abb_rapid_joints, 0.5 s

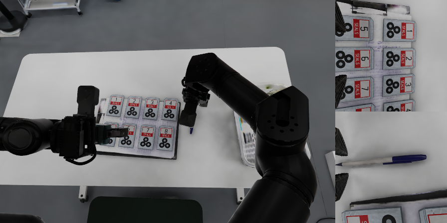R joints -80 -39 101 -66 38 -35 49, 544 -255 18, 19 -5 -98, 25 97 0, 27. L joints -84 38 -106 -125 136 -2 74, 393 27 122, 39 -8 -92, -8 -100 6, 64. Camera 133 -214 858, 41 8 -91, 3 -100 -7
T_ROB_R: MoveAbsJ [-79.7,-38.9,101.3,-65.6,38.1,-34.7,49.2], vmax, fine, tool0;
T_ROB_R: g_MoveTo 27.5;
T_ROB_L: MoveAbsJ [-84.0,38.5,-105.6,-124.6,135.7,-2.5,73.7], vmax, fine, tool0;
T_ROB_L: g_MoveTo 64.3;

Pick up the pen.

T_ROB_R: MoveAbsJ [-80.4,-40.7,100.9,-69.0,37.2,-34.2,51.1], vmax, fine, tool0;
T_ROB_R: g_MoveTo 30.3;
T_ROB_L: MoveAbsJ [-87.8,54.4,-108.0,-132.5,131.1,3.9,69.4], vmax, fine, tool0;
T_ROB_L: g_MoveTo 63.5;
